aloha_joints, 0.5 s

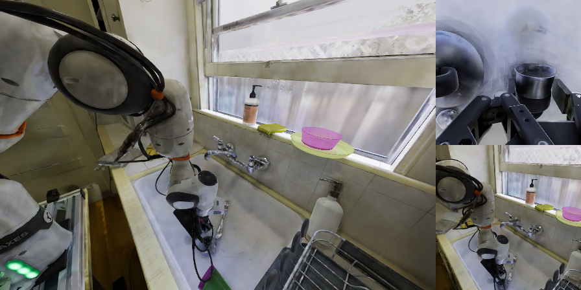R joints -26 54 10 -125 11 174 -37, 440 -96 -156, -4 19 -98, -10 98 19, 47. Camera 238 -462 500, 58 67 -46, 76 -65 1
[-0.461, 0.945, 0.176, -2.185, 0.191, 3.038, -0.652, 0.53]

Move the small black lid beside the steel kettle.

[-0.456, 0.946, 0.175, -2.195, 0.191, 3.078, -0.651, 0.00]
